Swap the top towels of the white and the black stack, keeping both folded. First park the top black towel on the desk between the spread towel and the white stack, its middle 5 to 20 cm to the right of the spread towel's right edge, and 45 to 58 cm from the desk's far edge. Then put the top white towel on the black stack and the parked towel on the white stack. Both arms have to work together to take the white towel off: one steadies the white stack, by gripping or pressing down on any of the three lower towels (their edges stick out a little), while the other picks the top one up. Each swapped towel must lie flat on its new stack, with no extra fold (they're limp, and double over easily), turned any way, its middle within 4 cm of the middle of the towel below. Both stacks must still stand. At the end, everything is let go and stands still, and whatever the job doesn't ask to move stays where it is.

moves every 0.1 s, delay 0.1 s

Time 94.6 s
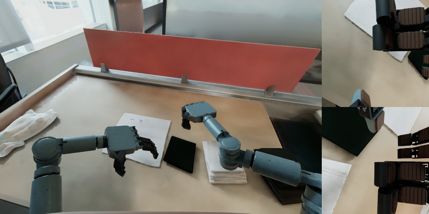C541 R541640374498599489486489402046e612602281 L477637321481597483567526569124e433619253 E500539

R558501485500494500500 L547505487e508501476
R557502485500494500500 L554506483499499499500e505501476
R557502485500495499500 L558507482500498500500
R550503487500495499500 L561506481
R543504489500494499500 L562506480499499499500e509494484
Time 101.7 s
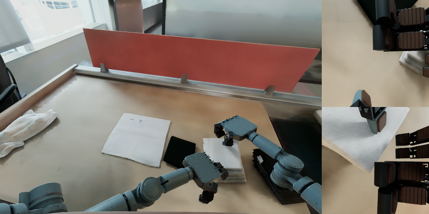C541 R576654363500599490502490401031e623620254 L543658309484597481561525575125e437609264 E500539

R499503497500500500489
R499502498500500500492
R499501499500500500488
R499501499500500500489
hold
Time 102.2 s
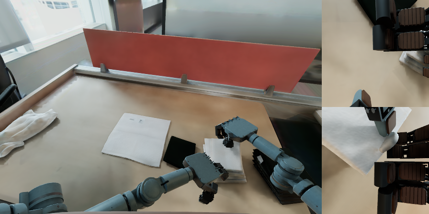C541 R576654363500600490501490401006e622620253 L543658309484597481562525575124e437609264 E500539

hold
hold
hold
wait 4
R500490500
R500480500
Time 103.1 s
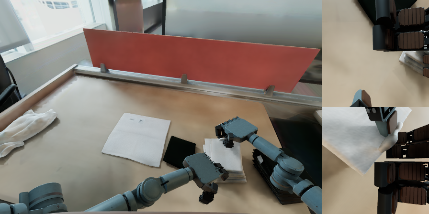C541 R575653362499599489501489401006e625618254 L543658309484597481562525575123e437609264 E500539

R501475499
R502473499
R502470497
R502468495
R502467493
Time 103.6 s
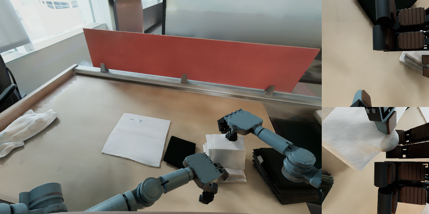C541 R574637360499599489502489401003e639604259 L543658309484597481562525575123e437609264 E500539

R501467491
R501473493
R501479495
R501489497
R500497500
